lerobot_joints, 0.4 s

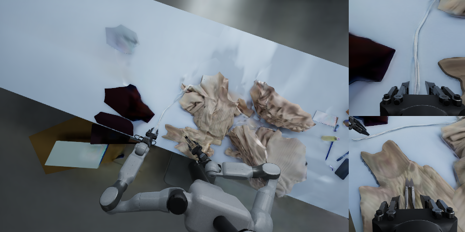R joints -4 72 -81 114 86 -20 52, 277 198 44, 33 57 -75, 87 -50 0, 45. L joints 149 -24 -74 -108 -69 14 0, 281 507 32, 58 -3 -82, -5 -100 1, 35. Camera 345 355 1385, 7 3 -100, 35 -94 -1
{"right_j1.pos": -3.6, "right_j2.pos": 71.8, "right_j3.pos": -80.7, "right_j4.pos": 114.4, "right_j5.pos": 85.6, "right_j6.pos": -20.1, "right_j7.pos": 51.5, "right_grip.pos": 50, "left_j1.pos": 148.7, "left_j2.pos": -23.6, "left_j3.pos": -74.3, "left_j4.pos": -108.0, "left_j5.pos": -69.0, "left_j6.pos": 14.4, "left_j7.pos": 0.1, "left_grip.pos": 40}

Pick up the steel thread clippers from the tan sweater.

{"right_j1.pos": -4.1, "right_j2.pos": 72.6, "right_j3.pos": -80.7, "right_j4.pos": 113.1, "right_j5.pos": 85.5, "right_j6.pos": -19.7, "right_j7.pos": 51.5, "right_grip.pos": 49, "left_j1.pos": 148.1, "left_j2.pos": -22.0, "left_j3.pos": -72.8, "left_j4.pos": -106.9, "left_j5.pos": -69.4, "left_j6.pos": 13.3, "left_j7.pos": -0.2, "left_grip.pos": 40}
